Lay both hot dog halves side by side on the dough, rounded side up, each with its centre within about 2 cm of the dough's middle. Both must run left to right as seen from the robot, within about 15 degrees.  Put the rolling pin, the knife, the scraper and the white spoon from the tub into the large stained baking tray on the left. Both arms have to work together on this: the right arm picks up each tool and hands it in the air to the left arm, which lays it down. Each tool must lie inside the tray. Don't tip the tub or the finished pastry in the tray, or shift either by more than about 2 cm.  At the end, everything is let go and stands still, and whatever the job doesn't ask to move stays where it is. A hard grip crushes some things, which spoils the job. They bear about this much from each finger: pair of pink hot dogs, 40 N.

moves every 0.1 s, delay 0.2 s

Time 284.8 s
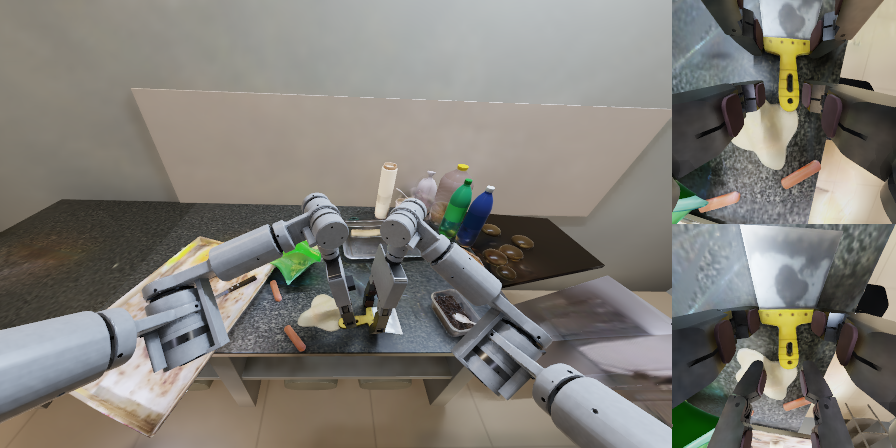C537 R536692361490599498507499400078e596617308 L517684360524597502511500401066e425601315 E500537

hold
hold
hold
hold
hold
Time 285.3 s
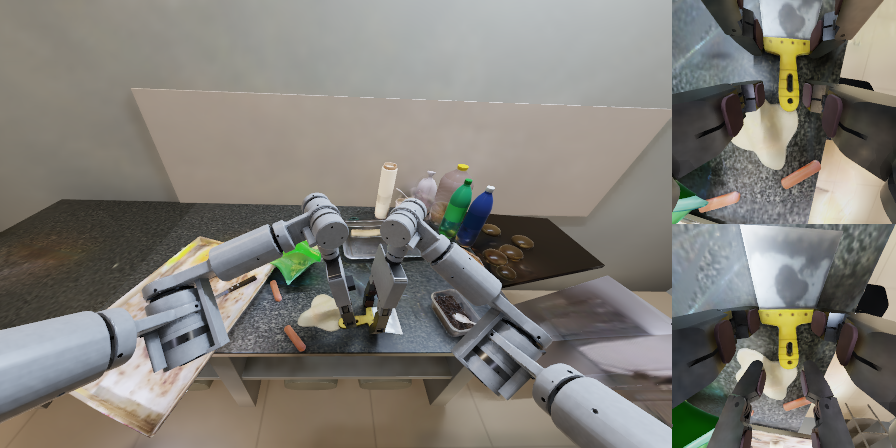C537 R536692361490599498507499400078e596617308 L517684360524597502511500401066e425601315 E500537

hold
hold
L500500500500500500506
hold
hold
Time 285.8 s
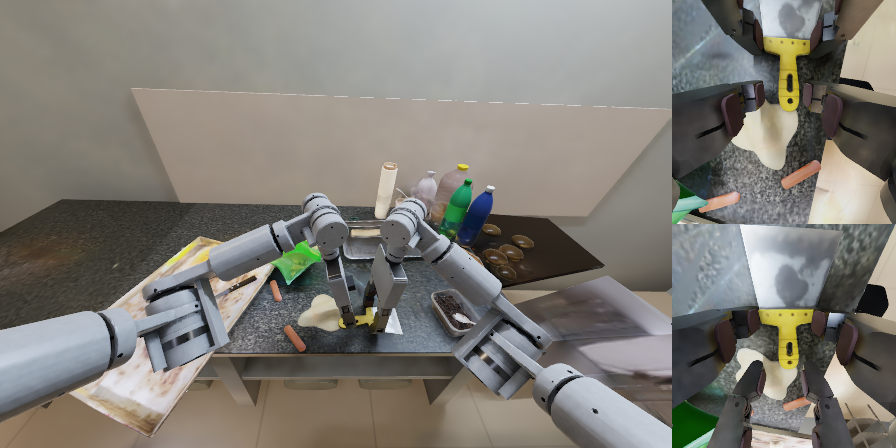C537 R536692361490599498507499400078e596617308 L517684360524597502511500401068e425601315 E500537

L500501500500500500505
hold
hold
hold
hold
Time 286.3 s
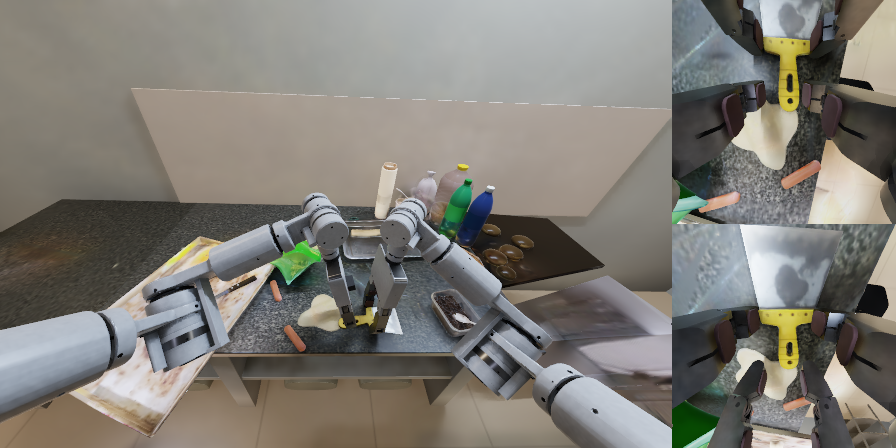C537 R536692361490599498507499400078e596617308 L517684360524597502511500401071e425601315 E500537

hold
hold
hold
L500500500500500500505
hold
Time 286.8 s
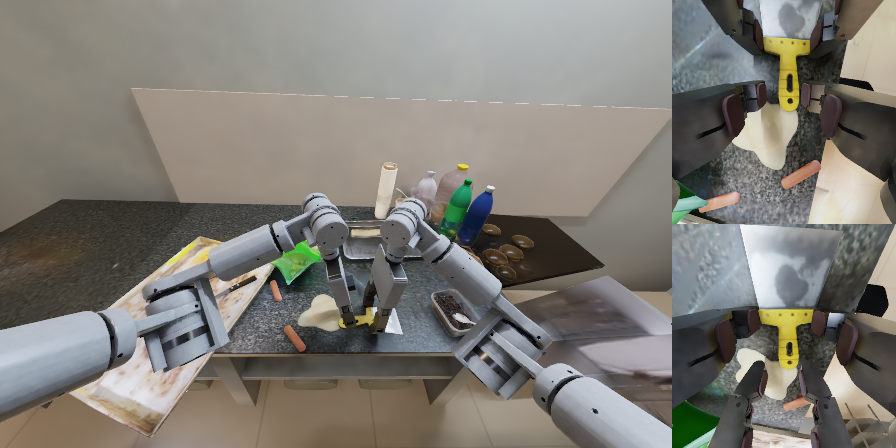C537 R536692361490599498507499400078e596617308 L517684360524597502511500401072e425601315 E500537

hold
L500500500500500500505
hold
hold
hold
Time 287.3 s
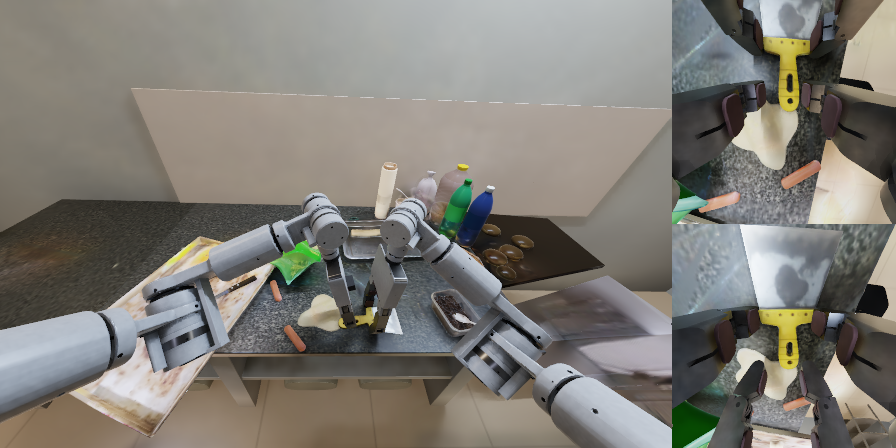C537 R536692361490599498507499400078e596617308 L517684360524597502511500401068e425601315 E500537

hold
hold
hold
hold
L500501500500500500506
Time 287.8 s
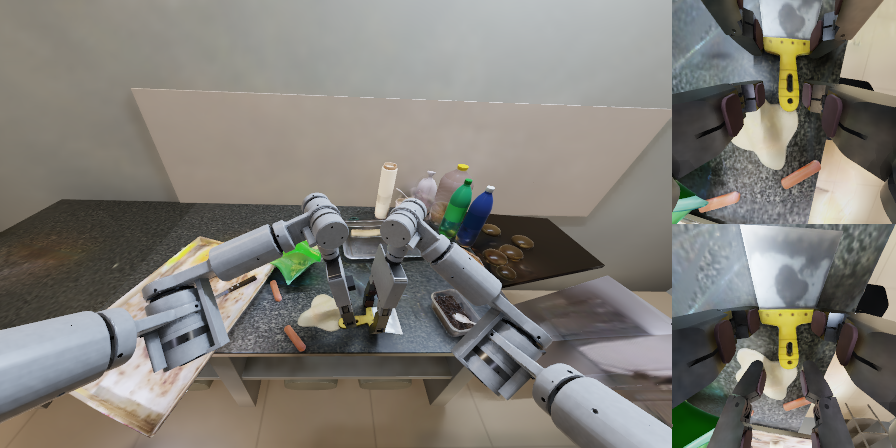C537 R536692361490599498507499400078e596617308 L517684360524597502511500401065e425601315 E500537

hold
hold
L500500500500500500505
hold
hold
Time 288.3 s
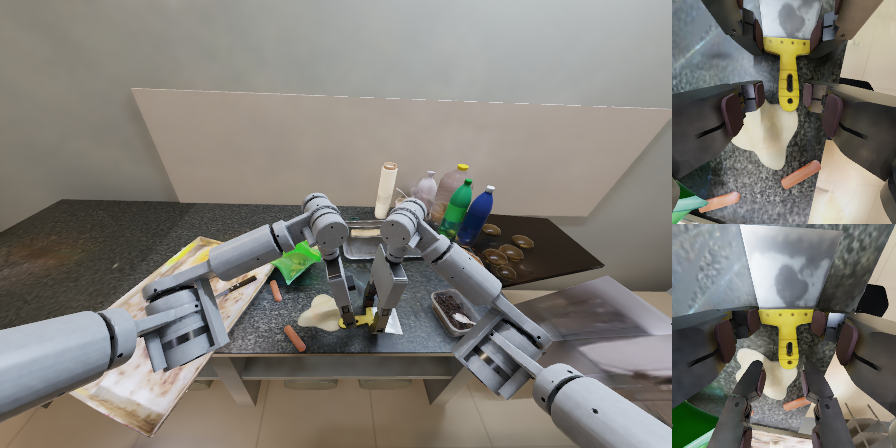C537 R536692361490599498507499400078e596617308 L517684360524597502511500401067e425601315 E500537

hold
hold
R500500500500500500526
R500500500500500500526
R500500500500500500509
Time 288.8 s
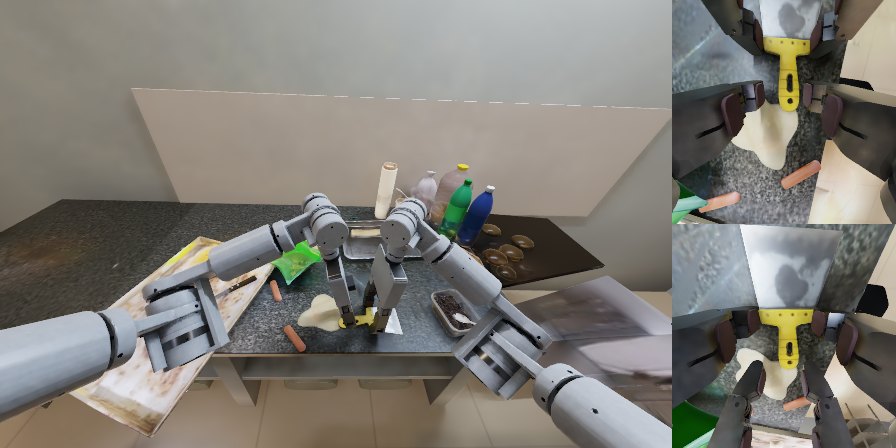C537 R536692361490599498507499400089e596617308 L517684360524597502511500401069e425601315 E500537

L500501500500500500506
hold
hold
hold
hold
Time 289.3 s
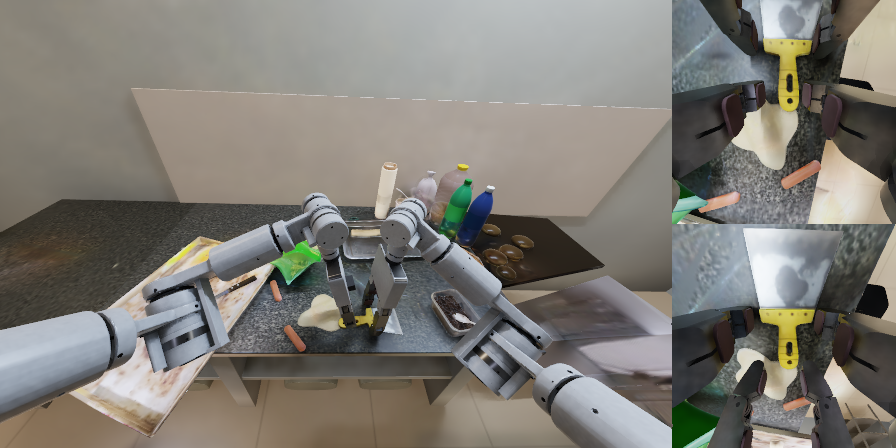C537 R536691361490599498507499400101e596617308 L517684360524597502511500401071e425601315 E500537

hold
hold
hold
L500500500500500500505
hold
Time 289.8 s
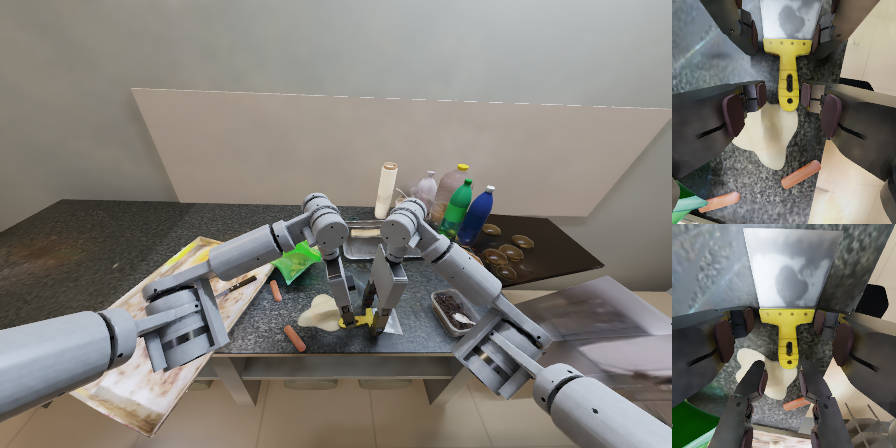C537 R536691361490599498507499400101e596617308 L517684360524597502511500401072e425601315 E500537

hold
L500501500500500500505
L500500500
hold
hold
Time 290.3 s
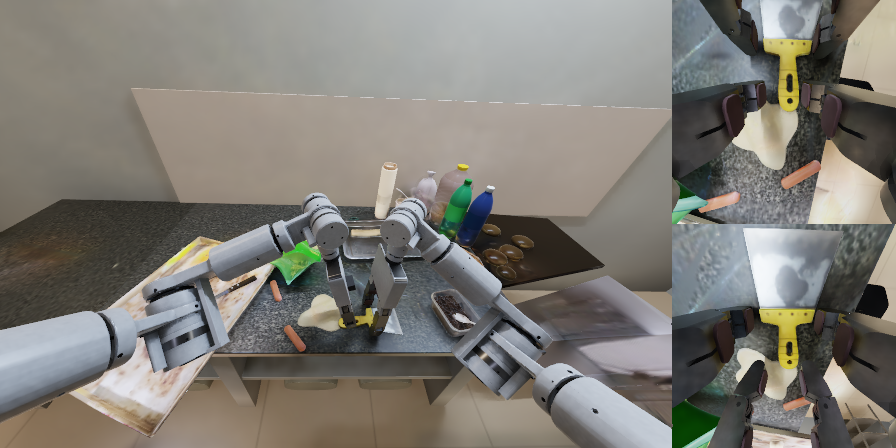C537 R536691361490599498507499400101e596617308 L517684360524597502511500401070e425601315 E500537

hold
L500501500500500500505
hold
hold
L500500500500500500506
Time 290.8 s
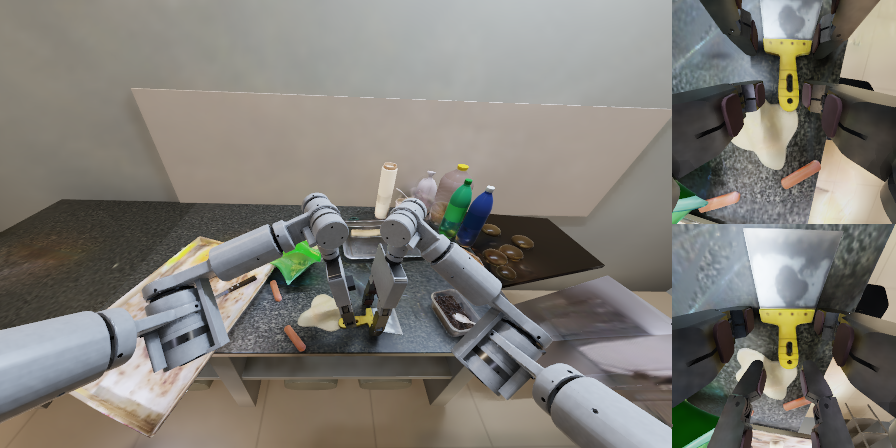C537 R536691361490599498507499400101e596617308 L517684360524597502511500401066e425601315 E500537

hold
hold
hold
hold
hold
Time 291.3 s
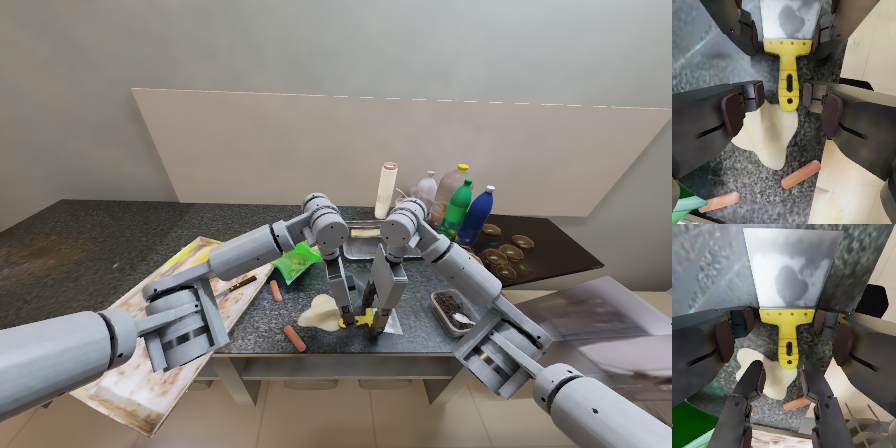C537 R536691361490599498507499400101e596617308 L517684360524597502511500401066e425601315 E500537

hold
hold
L500500500500500500506
hold
hold
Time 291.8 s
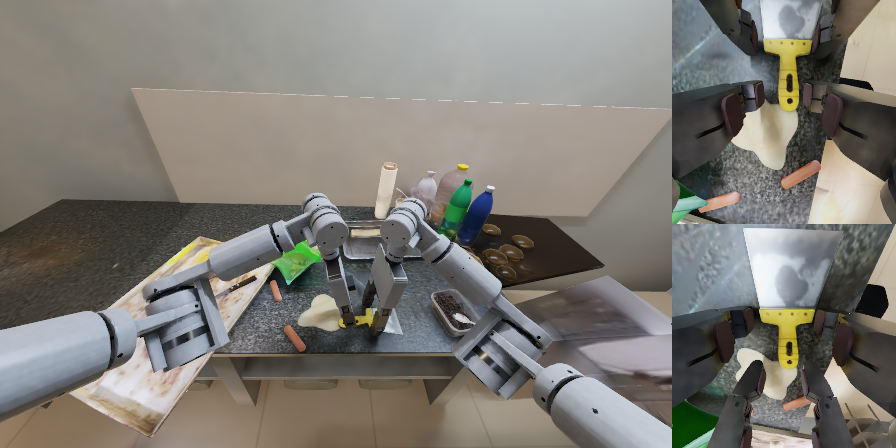C537 R536691361490599498507499400101e596617308 L517684360524597502511500401068e425601315 E500537

hold
hold
hold
hold
hold
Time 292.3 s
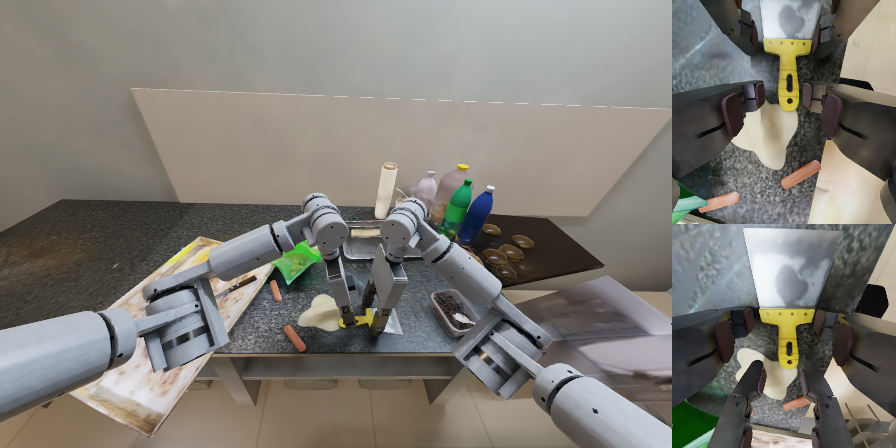C537 R536691361490599498507499400101e596617308 L517684360524597502511500401071e425601315 E500537

hold
hold
hold
L500501500500500500505
R502500499501500499500
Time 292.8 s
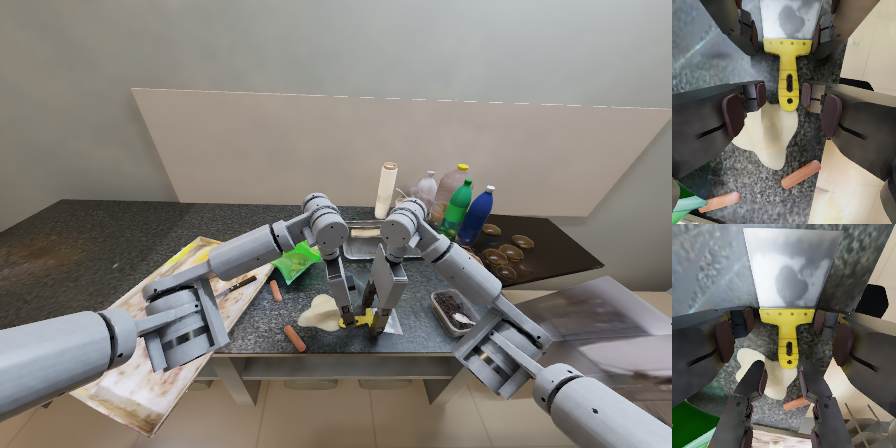C537 R536691361490599498507499400101e596617308 L517684360524597502511500401072e425601315 E500537

R504500498501500498500
R504500497501500497500
R504500497502500497500
R502500498
hold
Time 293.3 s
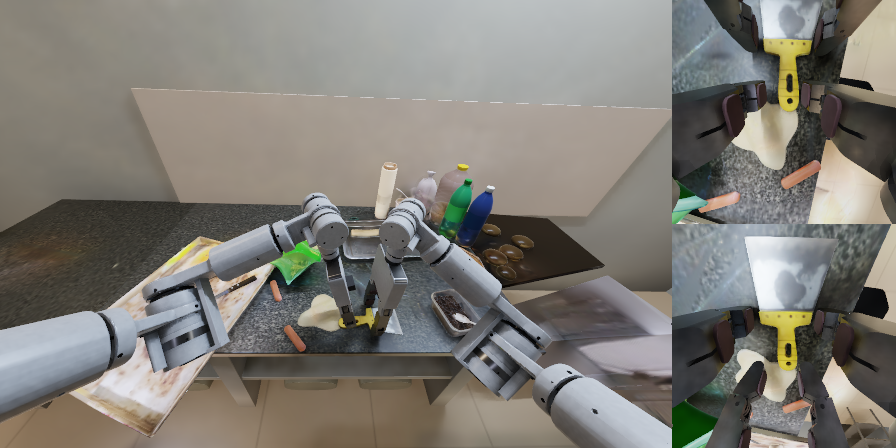C537 R538690361493600500507501400101e596617308 L517684360524597502511500401071e425601315 E500537

hold
L500500500500500500506
hold
hold
L500500500500500500505
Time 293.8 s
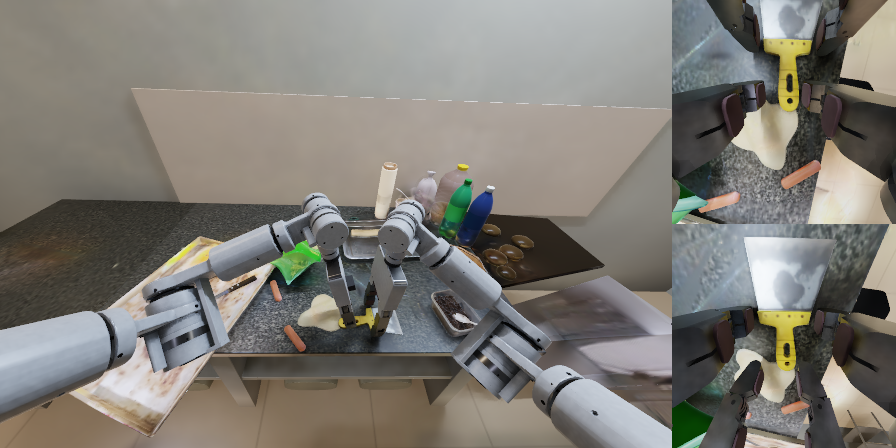C537 R537690360493600501507501400101e595618307 L517684360524597502511500401067e425601315 E500537

hold
hold
hold
hold
L500501500500500500506
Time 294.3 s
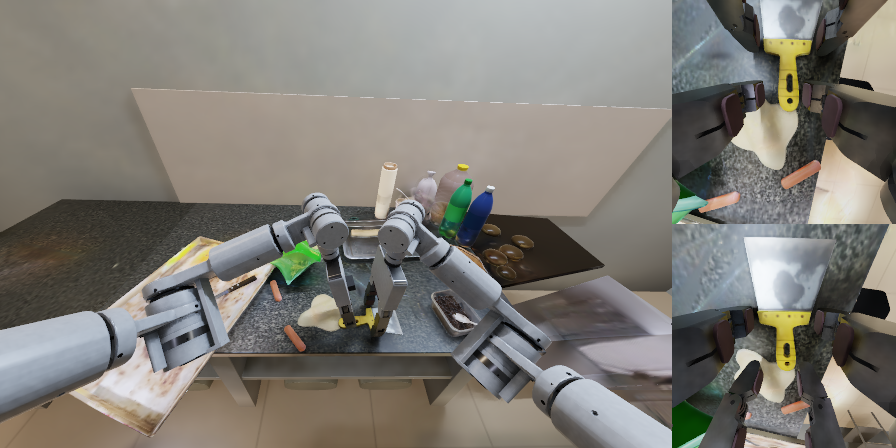C537 R537690360493600501507501400101e595618307 L517684360524597502511500401065e425601315 E500537

hold
hold
hold
hold
hold
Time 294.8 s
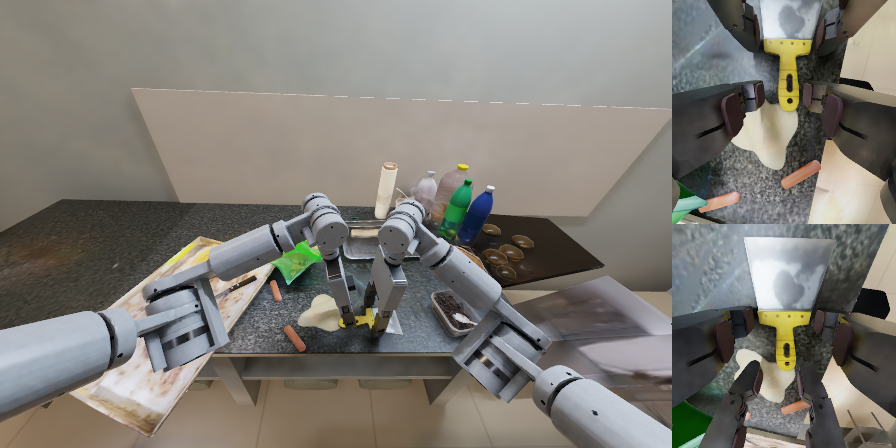C537 R537690360493600501507501400101e595618307 L517684360524597502511500401067e425601315 E500537

hold
hold
L500500500500500500505
hold
hold
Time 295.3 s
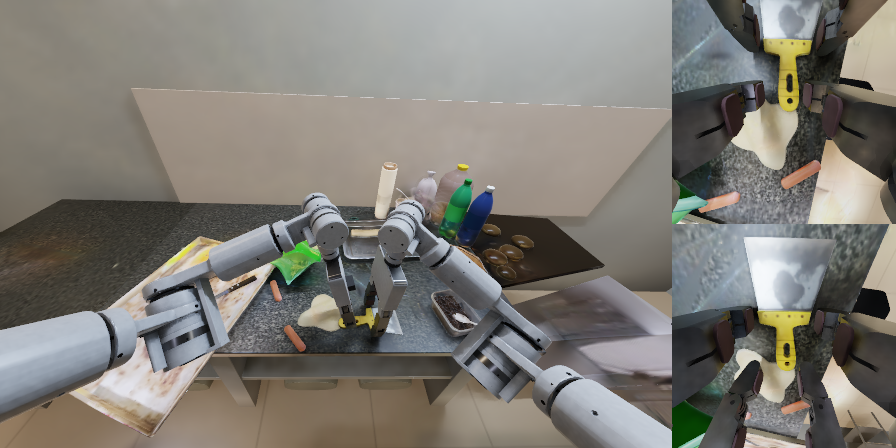C537 R537690360493600501507501400101e595618307 L517684360524597502511500401070e425601315 E500537

L500500500500500500505
hold
hold
L500500500500500500505
hold
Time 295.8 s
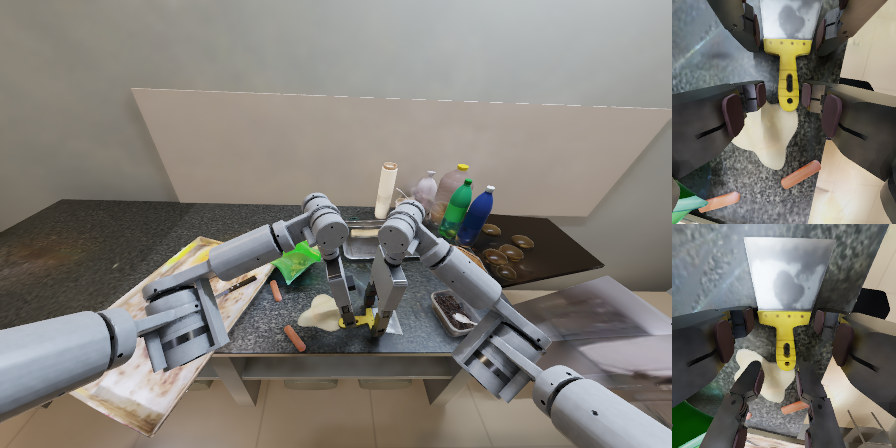C537 R537690360493600501507501400101e595618307 L517684360524597502511500401071e425601315 E500537

hold
hold
hold
L500501500500500500505
hold
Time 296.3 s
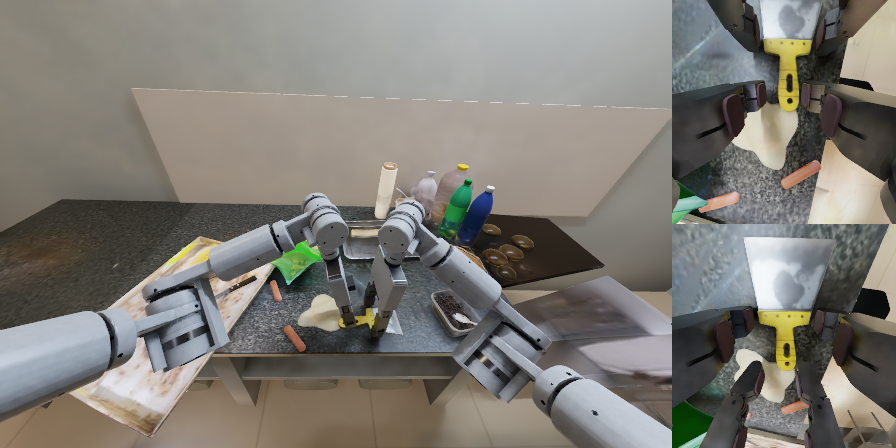C537 R537690360493600501507501400101e595618307 L517684360524597502511500401072e425601315 E500537

hold
L500500500500500500506
hold
hold
hold
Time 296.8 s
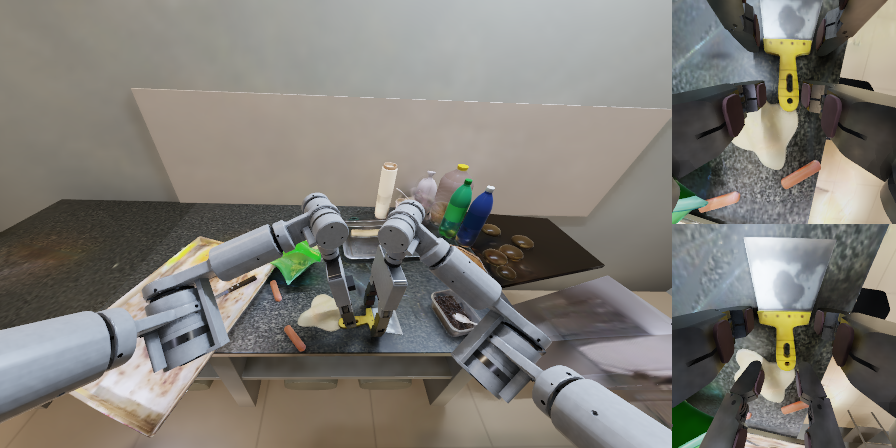C537 R537690360493600501507501400101e595618307 L517684360524597502511500401070e425601315 E500537

hold
L500500500500500500505
hold
hold
L500500500500500500505
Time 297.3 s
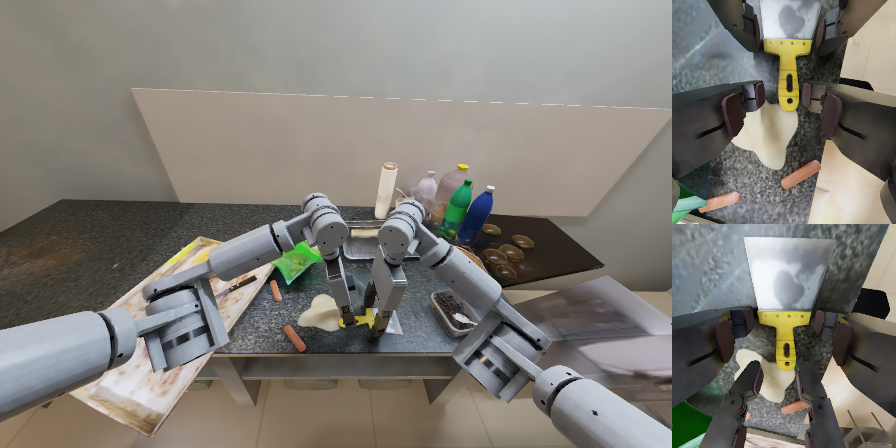C537 R537690360493600501507501400101e595618307 L517684360524597502511500401066e425601315 E500537

hold
hold
hold
hold
hold
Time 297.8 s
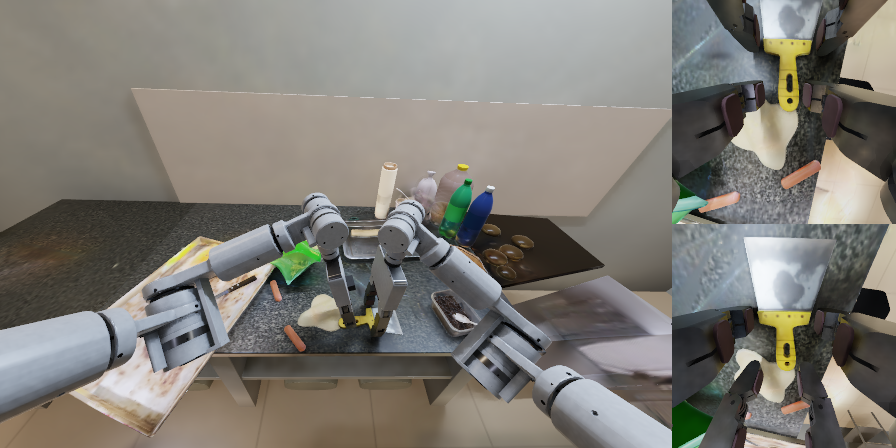C537 R537690360493600501507501400101e595618307 L517684360524597502511500401066e425601315 E500537

hold
hold
L500501500500500500506
hold
hold
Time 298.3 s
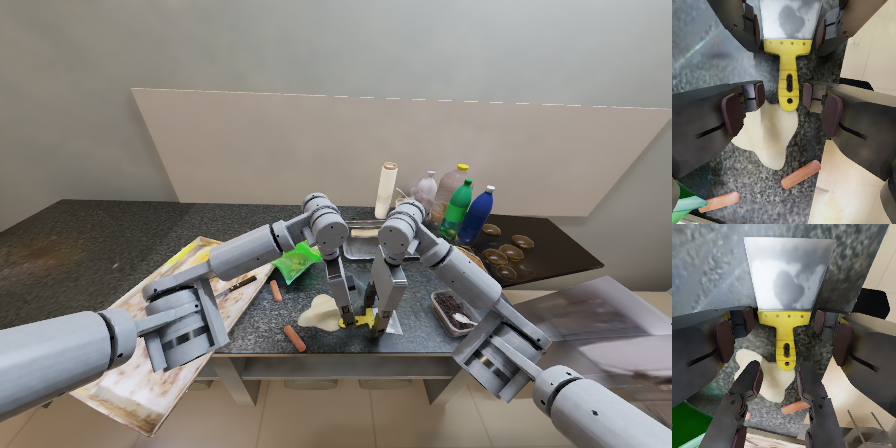C537 R537690360493600501507501400101e595618307 L517684360524597502511500401068e425601315 E500537

L500500500500500500505
hold
hold
hold
hold
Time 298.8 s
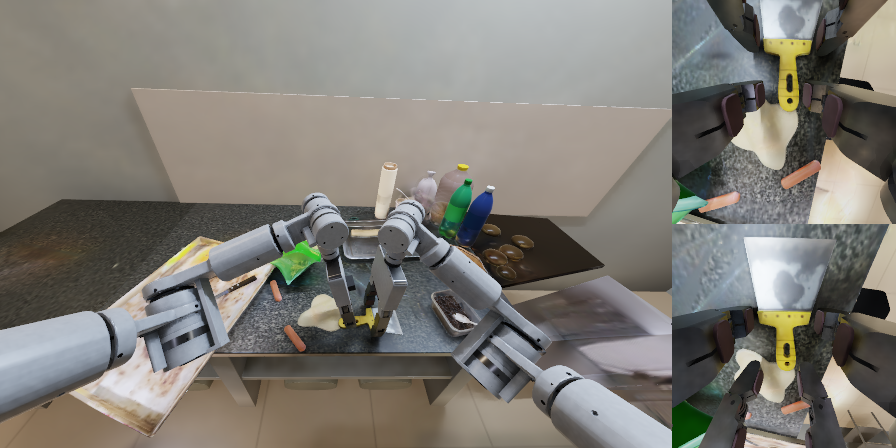C537 R537690360493600501507501400101e595618307 L517684360524597502511500401071e425601315 E500537

hold
hold
hold
L500501500500500500505
hold
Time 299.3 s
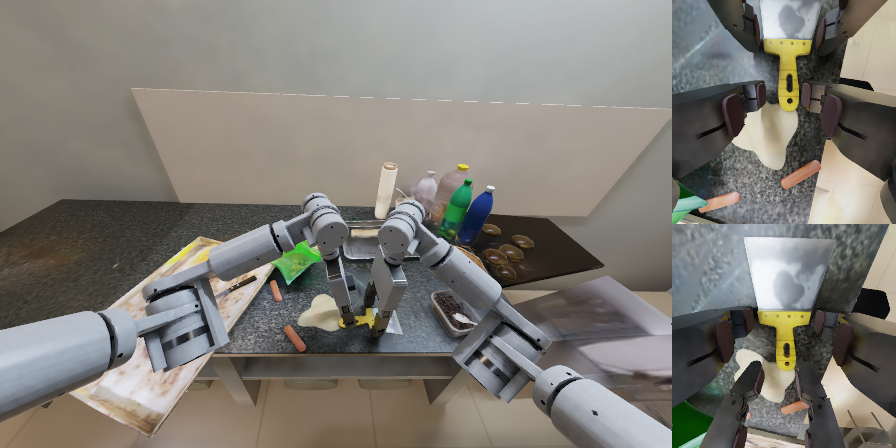C537 R537690360493600501507501400101e595618307 L517684360524597502511500401072e425601315 E500537

hold
R501501500 L500500500500500500505
R502502500
R501503500
R501504500
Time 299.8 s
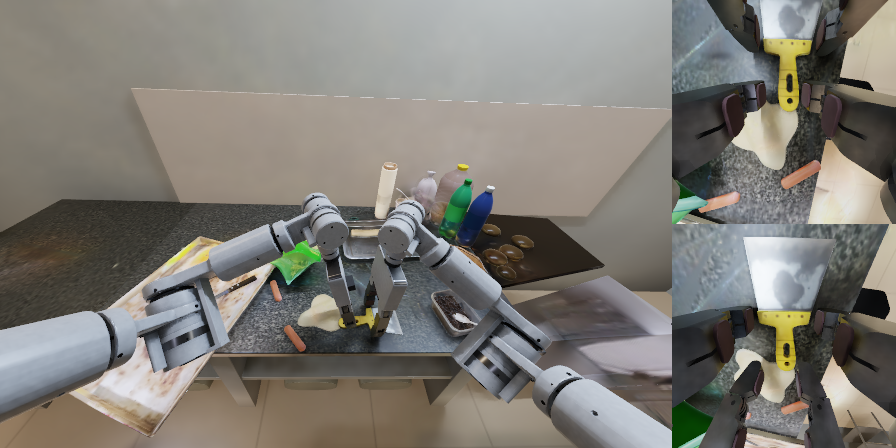C537 R538691360493600501507501400101e596618307 L517684360524597502511500401070e425601315 E500537

R501504500
R501503500
hold
hold
L500500500500500500506
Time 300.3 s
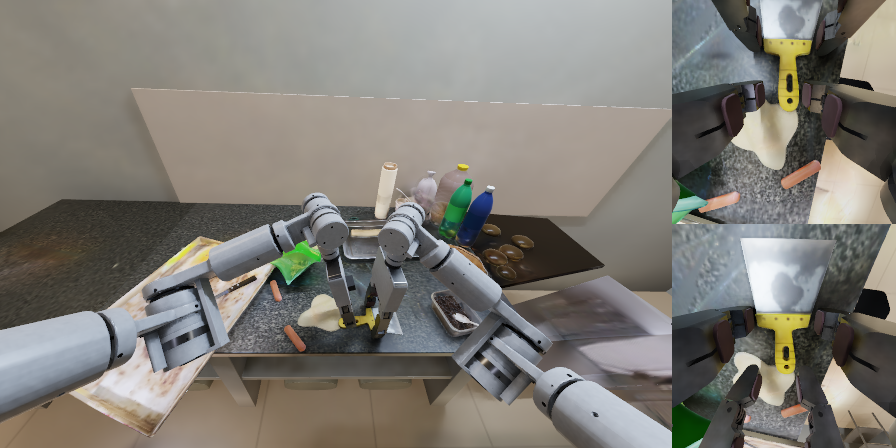C537 R538692360494600501507501400101e596619307 L517684360524597502511500401066e425601315 E500537

hold
hold
hold
hold
hold
